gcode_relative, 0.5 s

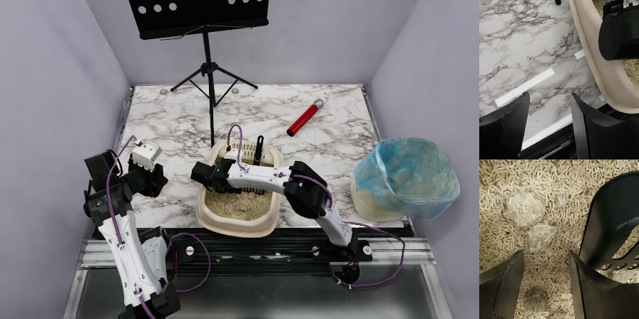R 242 76 35, 56 -16 -81, -22 -98 4, 51. L 179 288 235, 72 -39 -57, -47 -88 0, 47. Camera -161 42 950, 48 0 -88, 0 -100 0

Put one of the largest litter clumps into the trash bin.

T1 G91 G1 X12.1 Y-1.4 Z0.8 A0.9 B0.9 C-4.1 S51.2
T2 G91 G1 X0.0 Y0.0 Z0.0 A0.0 B0.0 C0.0 S47.1
